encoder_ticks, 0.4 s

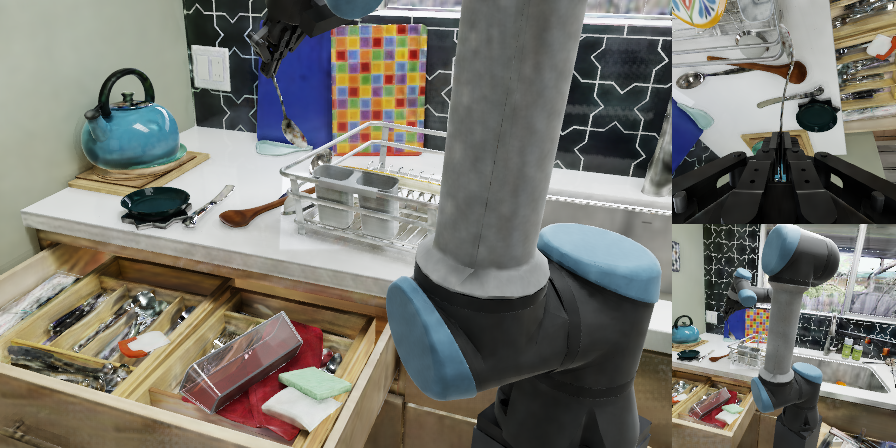R joints -201 -93 112 -141 -81 151, 586 -38 560, 55 -4 -83, -15 98 -14, 4. Camera -221 538 749, 68 -60 -43, -66 -75 0
-239,986,3326,438,1130,3761,4

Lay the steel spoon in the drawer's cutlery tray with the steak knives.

-78,1155,3211,553,1121,3546,0
